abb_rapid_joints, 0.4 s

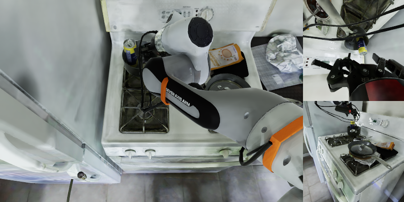R joints 18 14 5 -102 10 157 -7, 717 306 242, 57 33 -75, -39 91 11, 84. Camera 192 325 833, 44 -3 -90, -6 -100 0
MoveAbsJ [18.4,13.8,4.7,-102.1,10.3,156.6,-7.4], vmax, fine, tool0;
g_MoveTo 83.9;

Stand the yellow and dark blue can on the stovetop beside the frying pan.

MoveAbsJ [22.8,22.5,2.0,-88.3,2.1,148.4,-1.6], vmax, fine, tool0;
